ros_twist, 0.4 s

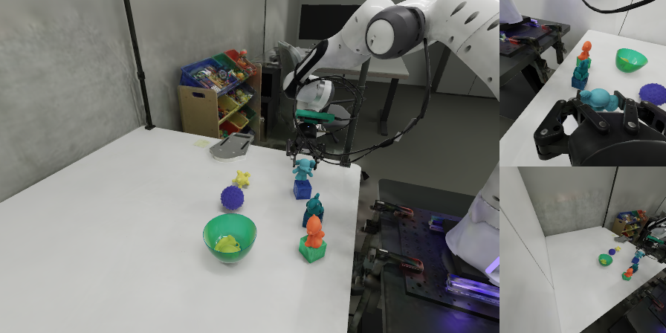R 449 -240 138, -17 84 -52, 96 25 9, 70. Camera 355 572 641, 29 -79 -53, -94 -35 0

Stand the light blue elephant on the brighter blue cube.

twist: {linear: {x: 0.000, y: 0.001, z: -0.002}, angular: {x: 0.00, y: -0.01, z: -0.01}}
gripper: {position: 0.030}
